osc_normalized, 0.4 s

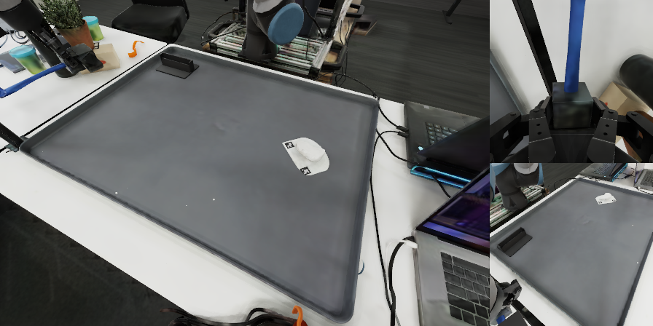R 508 -419 105, -29 -10 -95, -21 -96 17, 45. Camera 836 313 412, -54 -24 -81, -42 91 2

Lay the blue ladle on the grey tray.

[-0.114, 0.675, 0.012, 0.001, 0.001, -0.074, 0.86]
